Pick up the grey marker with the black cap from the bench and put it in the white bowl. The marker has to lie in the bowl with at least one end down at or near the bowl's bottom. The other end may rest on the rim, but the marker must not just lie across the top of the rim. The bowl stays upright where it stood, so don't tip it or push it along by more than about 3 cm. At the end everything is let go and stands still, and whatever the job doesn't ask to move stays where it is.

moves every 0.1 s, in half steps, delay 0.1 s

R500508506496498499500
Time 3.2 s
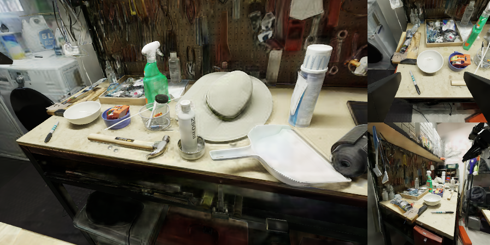C534 R377532382519562576597501474086

R497530522487494498500
R493560545476488498500
R487590560463482498500
R480612569455478499500
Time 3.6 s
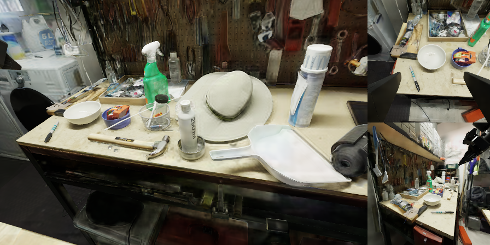C534 R376538386517568571598499479086

R474630569451474498500
R469640562450472497500
R464642549450470497500
R464632536453472500500
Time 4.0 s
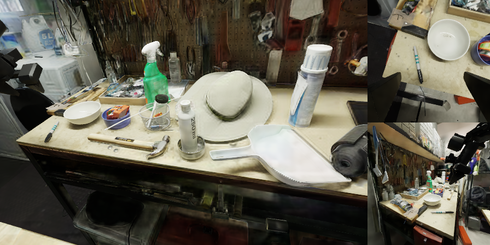C534 R370566400505590543600494501086

R470616523460476500500
R476590515470480500500
R484554508483488500500
R495520504493496498500
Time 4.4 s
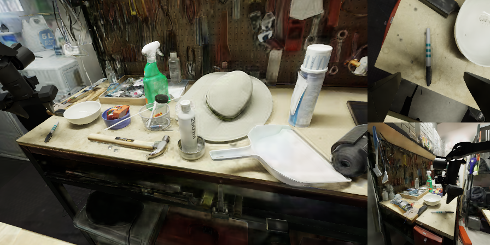C534 R365586404501598520598496517086

hold
hold
hold
hold
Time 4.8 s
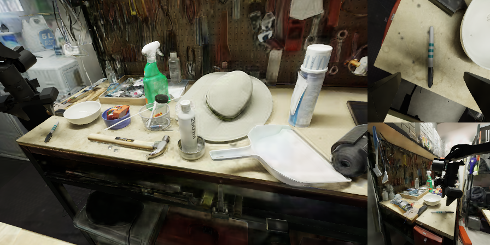C534 R364589404500598517598496520086

R500510500500500500460
R503522501500502500460
R503528503500502500460
R501528504500500500481
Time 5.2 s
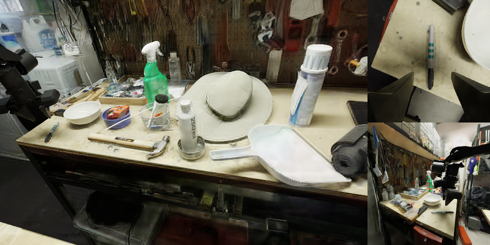C534 R364591404501599517598496519040

R501520504
R501522504
R500526506
R499524504
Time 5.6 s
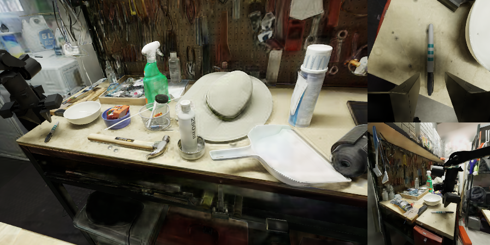C534 R365595405501598517598496519033

R499522504
R499524504
R501522504
R501524504
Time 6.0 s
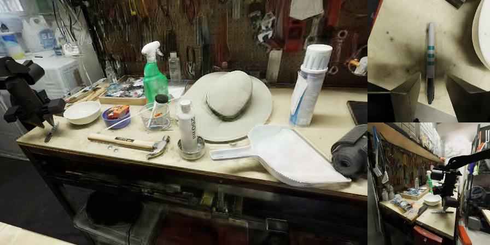C534 R365601406501598517598496519032

R502524506
R501522504
R499518503
R499514503
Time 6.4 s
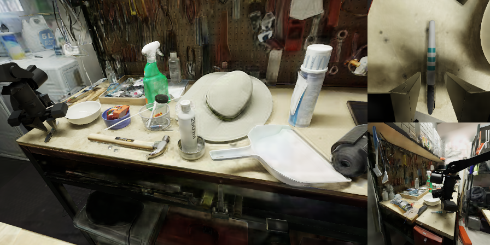C534 R365605407501598517598496519032

R501510502500500500468
R501504502500500500468
R500500500500500500482
R500500500500500500491
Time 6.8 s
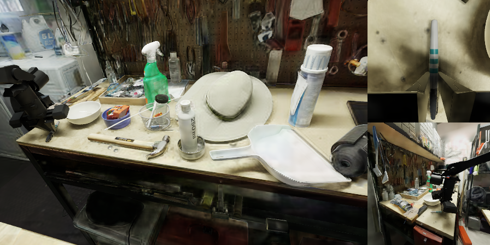C534 R365607407501598517598496519009

R501486497500500500491
R500472494500500500491
R499446490
R497428486
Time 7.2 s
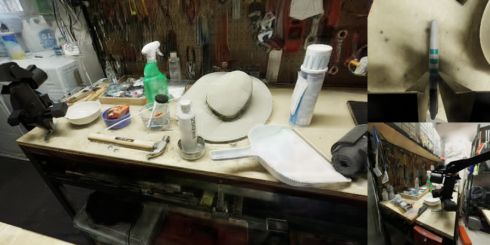C534 R365605407501599517598496519009

R499422485
R499428485
R499458492
R499484498
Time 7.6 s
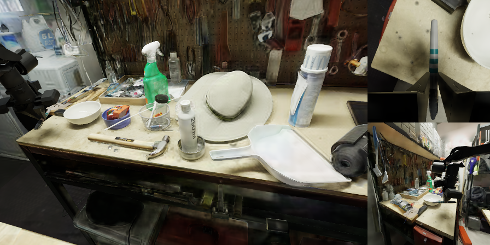C534 R365590404501598518598496519009

hold
hold
hold
R508500516505502502491
R530496555522508507491
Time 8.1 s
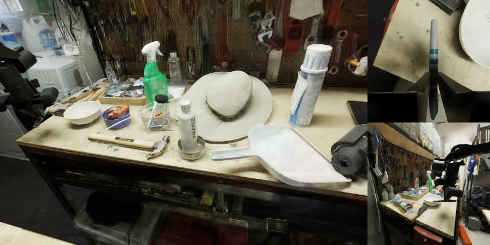C534 R365589404501598518598496518009

R562490597538514512491
R590482621550516514491
R602474619553514511491
R596470595547512507491
